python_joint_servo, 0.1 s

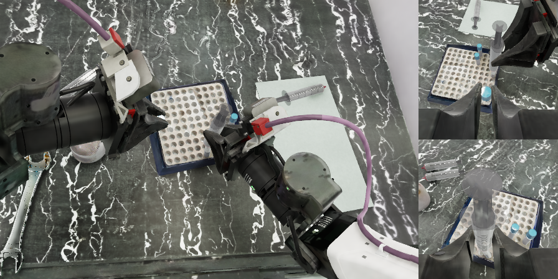R joints 40 75 18 48 4 2, 293 -73 144, 80 59 -14, 59 -81 -1, 21. L joints -37 69 46 5 26 9, 265 19 229, 42 -86 -28, -90 -44 -1, 14. Camera 23 15 703, 41 -13 -90, 1 -99 14
right.servo_j([0.696, 1.304, 0.320, 0.844, 0.062, 0.028])
right.gripper.move(0.021)
left.servo_j([-0.643, 1.213, 0.808, 0.085, 0.460, 0.150])
left.gripper.move(0.014)

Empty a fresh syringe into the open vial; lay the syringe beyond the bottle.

right.servo_j([0.690, 1.305, 0.312, 0.842, 0.049, 0.024])
right.gripper.move(0.000)
left.gripper.move(0.000)
